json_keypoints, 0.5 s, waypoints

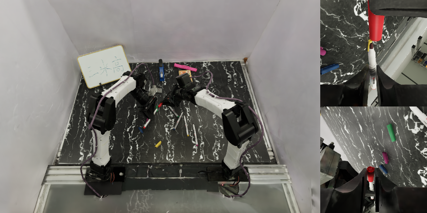R 359 6 118, 38 59 -72, -37 -61 -70, 13. L 267 69 106, -37 -60 -70, -37 -60 71, 9. Camera -170 0 954, 51 3 -86, 0 -100 -3
{"right": {"points": [313.6, -64.1, 204.0, 365.0, 16.3, 129.4, 352.7, -3.7, 106.5]}, "left": {"points": [311.7, 141.3, 190.6, 261.5, 60.4, 116.2, 272.1, 77.6, 95.8]}}

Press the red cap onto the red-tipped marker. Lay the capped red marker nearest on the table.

{"right": {"points": [316.3, -62.9, 201.6, 363.4, 13.8, 121.5, 355.7, 1.5, 107.7]}, "left": {"points": [311.7, 141.3, 190.6, 263.1, 63.0, 113.1, 270.5, 75.0, 98.9]}}
